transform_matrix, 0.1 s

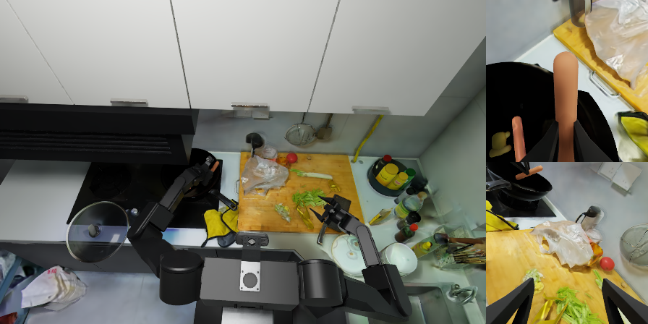R 397 -295 241, 67 69 -26, 73 -55 40, 63. L 580 202 174, 61 -41 -68, -63 -77 -10, 12. Camera -183 26 1368, 57 1 -82, 4 -100 2
right matrix: -0.131 0.731 0.670 0.397 0.460 -0.554 0.694 -0.295 0.878 0.399 -0.263 0.241; gripper: 0.063
left matrix: 0.484 -0.627 0.610 0.580 -0.488 -0.773 -0.406 0.202 0.726 -0.102 -0.680 0.174; gripper: 0.012

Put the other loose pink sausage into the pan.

right matrix: -0.130 0.731 0.670 0.398 0.459 -0.555 0.694 -0.295 0.879 0.398 -0.263 0.241; gripper: 0.064
left matrix: 0.712 -0.488 0.504 0.587 -0.419 -0.872 -0.252 0.255 0.563 -0.031 -0.826 0.132; gripper: 0.008
